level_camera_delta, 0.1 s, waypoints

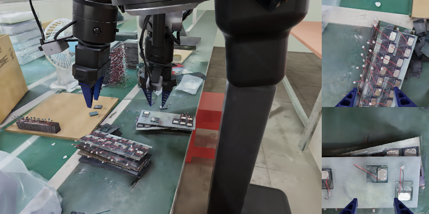R -15 368 676, -4 100 -5, -99 -4 15, 40. L -172 254 490, -24 97 3, 12 -1 99, 40. Camera 461, 0 49 87, 100 0 0

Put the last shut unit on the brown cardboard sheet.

R500501501499500499501 L500500500500500500501
